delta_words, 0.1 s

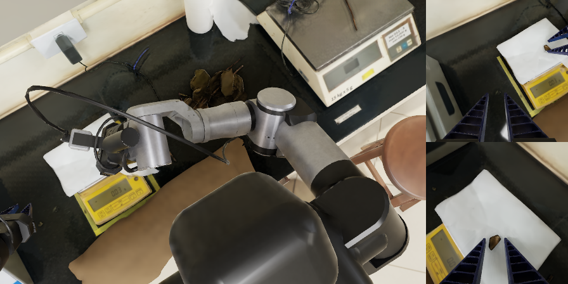R -286 916 209, -63 77 6, 9 0 100, 31. L -424 839 69, -4 79 61, 100 0 8, 27. Camera 1014, 0 97 25, 100 0 0

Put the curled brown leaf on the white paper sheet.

R right 15 up 19 away 4 cw 5 tipright 1 open 1 L open 1
